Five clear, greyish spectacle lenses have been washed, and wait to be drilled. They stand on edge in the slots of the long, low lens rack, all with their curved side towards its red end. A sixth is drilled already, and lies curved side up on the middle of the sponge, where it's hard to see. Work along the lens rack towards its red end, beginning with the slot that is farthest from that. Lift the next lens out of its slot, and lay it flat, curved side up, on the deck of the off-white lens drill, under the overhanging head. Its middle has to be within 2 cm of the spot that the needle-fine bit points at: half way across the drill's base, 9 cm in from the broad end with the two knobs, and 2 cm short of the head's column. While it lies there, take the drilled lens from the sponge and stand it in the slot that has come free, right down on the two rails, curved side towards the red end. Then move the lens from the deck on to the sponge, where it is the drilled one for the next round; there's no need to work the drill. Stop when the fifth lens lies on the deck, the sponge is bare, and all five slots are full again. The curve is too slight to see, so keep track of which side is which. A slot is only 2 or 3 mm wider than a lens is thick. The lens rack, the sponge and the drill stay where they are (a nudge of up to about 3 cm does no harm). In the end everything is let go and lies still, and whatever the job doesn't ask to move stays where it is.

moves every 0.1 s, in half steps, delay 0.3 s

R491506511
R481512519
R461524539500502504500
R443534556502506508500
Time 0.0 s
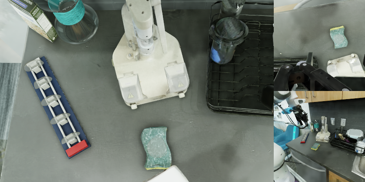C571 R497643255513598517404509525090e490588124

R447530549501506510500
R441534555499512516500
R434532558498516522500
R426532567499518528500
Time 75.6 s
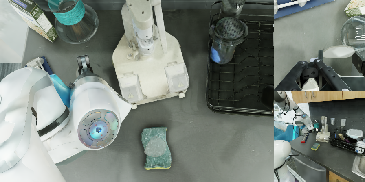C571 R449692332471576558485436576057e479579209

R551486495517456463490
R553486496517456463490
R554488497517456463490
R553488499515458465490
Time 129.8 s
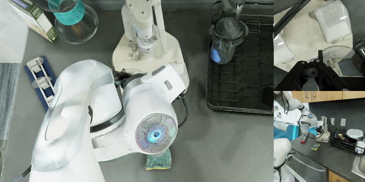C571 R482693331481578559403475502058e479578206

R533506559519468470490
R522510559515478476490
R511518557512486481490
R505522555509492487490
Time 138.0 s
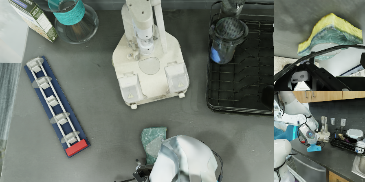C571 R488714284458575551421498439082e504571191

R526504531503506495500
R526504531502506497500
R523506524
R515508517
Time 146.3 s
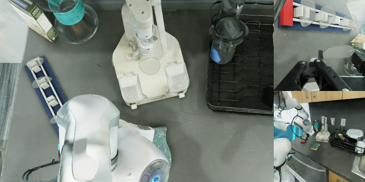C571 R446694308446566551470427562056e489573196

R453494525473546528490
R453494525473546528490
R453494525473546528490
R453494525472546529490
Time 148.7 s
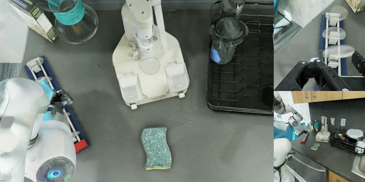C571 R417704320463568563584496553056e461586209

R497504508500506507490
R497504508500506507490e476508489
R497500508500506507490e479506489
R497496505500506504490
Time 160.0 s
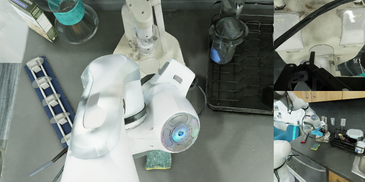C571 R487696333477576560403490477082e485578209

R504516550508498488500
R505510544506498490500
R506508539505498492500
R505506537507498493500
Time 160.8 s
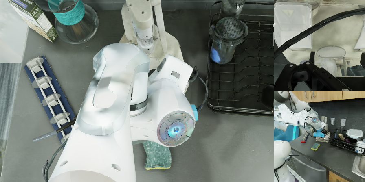C571 R488701339481576563403497475082e481582216

R503502528505498496500
R503498528505498496500
R504496527505498496500
R504494527505498496500
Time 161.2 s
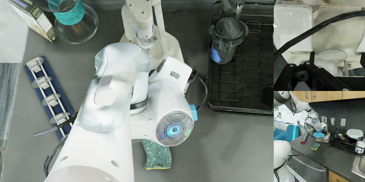C571 R489703339482576563403498475082e480583217

R503494525505498496500
R504494524505498496500
R505496522505498496500
R505498515
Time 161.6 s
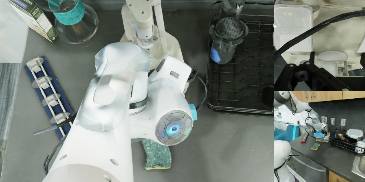C571 R488703340482576563403498475082e480584218

R505500508
hold
hold
R498498496
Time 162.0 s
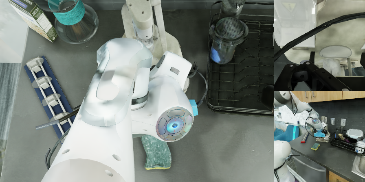C571 R489702343482574564404500474082e480585219

R499498497
R499496497
R500496496
R499496497
R499496497
R498496496
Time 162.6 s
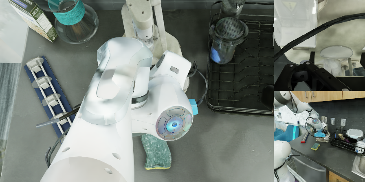C571 R489703343483575564404500474082e480585220

R498496496
R497496498
R497496498
R497496498
R499496497
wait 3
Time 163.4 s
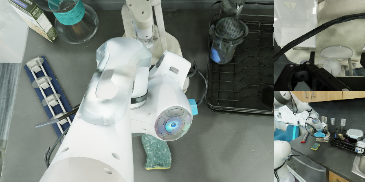C571 R489702343483575564404500474082e480585219

hold
hold
R500502496
R500504496
R500502496500500500488
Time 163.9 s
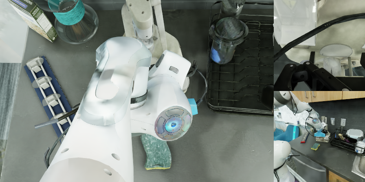C571 R489702343483574565403500474082e480585219

R500502496500500500487
R501500498500500500483
R501500498500500500495
R501498498500500500492
hold
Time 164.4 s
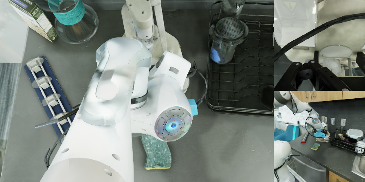C571 R489702342483575564403500474070e480585219

R501502498500500500492
hold
R500500500500500500492
hold
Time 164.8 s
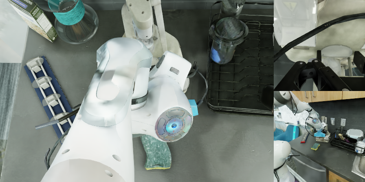C571 R489702342483574564403500474062e480584219

R500502500500500500460
R501502498500500500460
R499490497500500500460
R500478496500500500460
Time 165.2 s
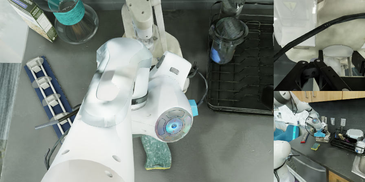C571 R489702342483574565403500474056e480584219

R504464479496494500490
R507450464492490497490
R506454454485482497490
R503462447479478499490
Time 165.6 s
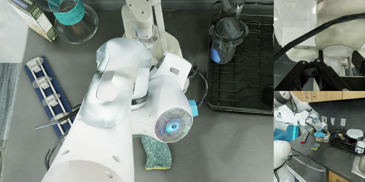C571 R489701342483575564404501473056e481583217

R499476442473472497490
R495488437469468497490
R495496433467464496490
R495498430466464495490
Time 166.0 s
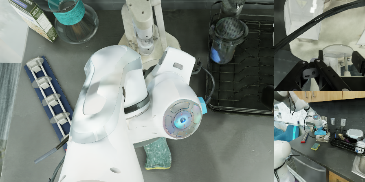C571 R491696336479581556407502463056e485579212

R497502420467462493490
R498502411468462491490
R498504404477468492490
R498506399484474495490
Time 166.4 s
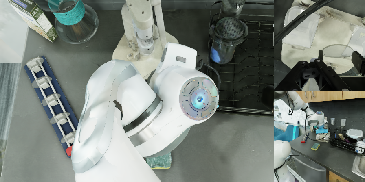C571 R491696326473589536417497445056e490576206

R499504409491482496490
R499504405500488500490
R501504406509494504490
R504500424512498503490
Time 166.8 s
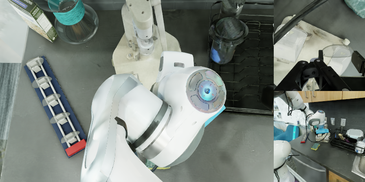C571 R491699313471593523426494433056e495574201

R501500425521506509490
R498498430529512514490
R497500438532516516490
R498500444531516515490
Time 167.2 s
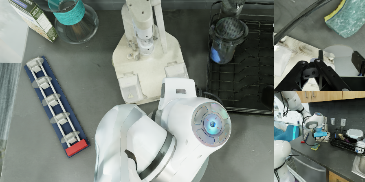C571 R492702300469592526427495432056e501572192

R497496460526516515490e544500462
R499494476525516513490e535502475
R502496489522514510490
R507502500521514509490
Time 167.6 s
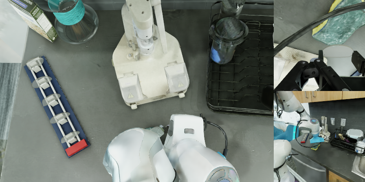C571 R491705290465584541421498438056e507571186

R508508510517512506490
R506514516514508504490
R509518520511506502490
R512516522506504499490
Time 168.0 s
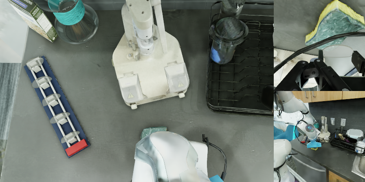C571 R490707286464577552417498444056e510571185

R514518523
R514518523
R514518526
R516514527
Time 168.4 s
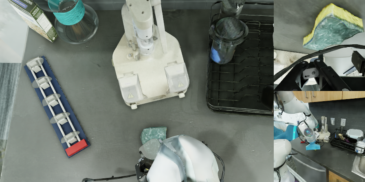C571 R490709285463575555416498446056e508571186

R518514528
R519514529
R518510531
R518506531505502496490
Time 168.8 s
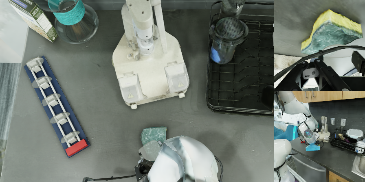C571 R489712285462575555416497446056e506571189

R518500531505502496490
R518498531
R518496531
R518496531
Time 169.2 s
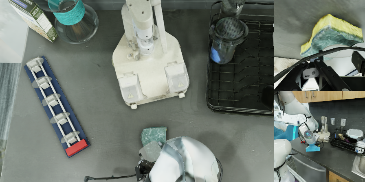C571 R489714285463575555416498446056e504571191

R519498526
R513502518
R507504507
hold
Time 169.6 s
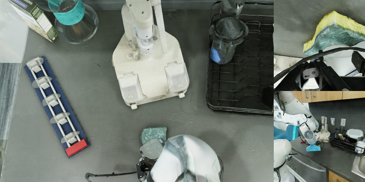C571 R491713287463574556416499446056e503571192

hold
R495498497
R494496498
R494496498
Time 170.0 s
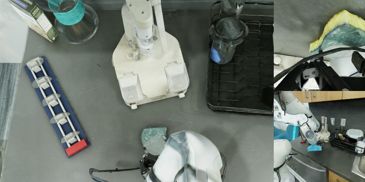C571 R492714289465574557415500447056e501572193

R497496498
R497496498
R498496499
R498496499
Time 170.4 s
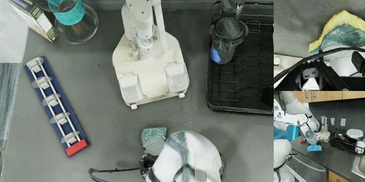C571 R492714289464574557416500446056e501572193

R499496497
R499496497
R499496497
R498496499
R498496499
R497496498
R498496499
R499496497
hold
R500500496
R500502496
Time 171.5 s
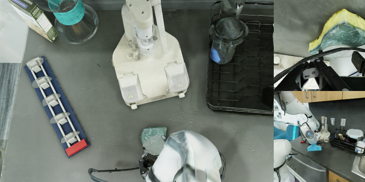C571 R491713289464574557415500447056e501572193

R500502496
R500502496
hold
hold
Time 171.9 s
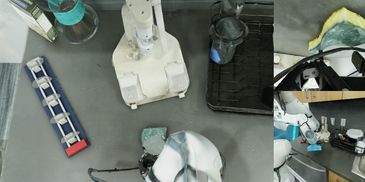C571 R491713289464574557415500447056e502571193

hold
hold
R500500500498498499526
R500500500498498499526
R499500502500498500526
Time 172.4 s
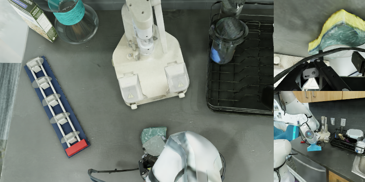C571 R492713288464574557415500447056e502571193

R499498502500498500520
R499484502500498500512
R499472502500498500505
R493444503496508507505
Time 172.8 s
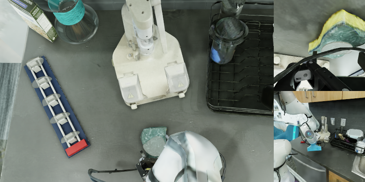C571 R492713288464574557415500447082e503571192

R485420505493514515500
R469420508489526524500
R454430509487532532500
R445450505483536534500
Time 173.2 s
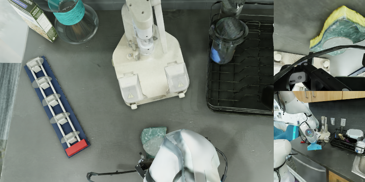C571 R492709289465576555414499448087e507571188

R444470502479536536500
R445482505477538535500
R446486506476538534500
R447486511477538533500
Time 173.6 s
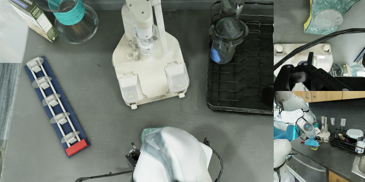C571 R487698291463573557408481465087e514571181

R449482517478540534500e481496514
R448480521478540534500
R448480521478542534500
R448482521478544534500
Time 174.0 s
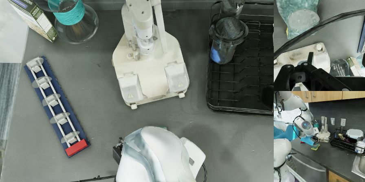C571 R479696291460573556409462485087e515572181

R447484520477544533500
R445486522477544533500
R444488521477544533500
R444492524477544533500
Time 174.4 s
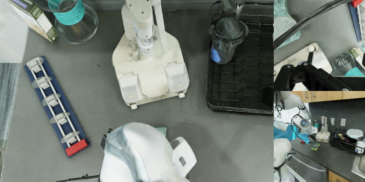C571 R473692293459571557416446508087e515572181

R446496525477544533500
R448500526477544533500
R448504529475544532500
R451508532476544530500
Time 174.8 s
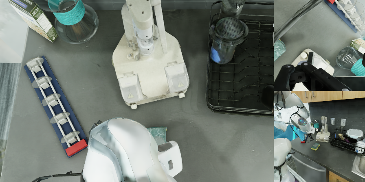C571 R465688294457570557432433530087e514572183

R450510534474544529500
R450512534476544527500
R450512534476546527500
R447514535476546527500
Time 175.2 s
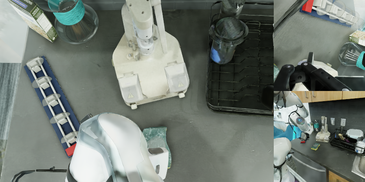C571 R457686296455568558453427549087e512571185

R448514536476546527500
R447516538477544528500
R447516538477544528500
R446518536477544528500
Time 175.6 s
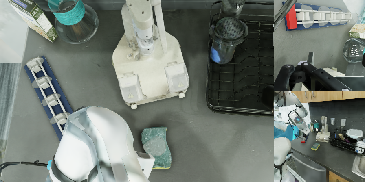C571 R450685298455567559478428566087e507571188

R445518538477546528500
R443520537480546528500
R444522540480544528500
R444524540480544528500
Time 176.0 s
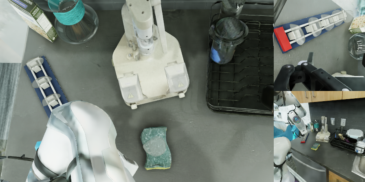C571 R443685300455567559504435576087e500571190

R444526540480544528500
R440530538482544529500
R439534537482544529500
R441542536481544530500
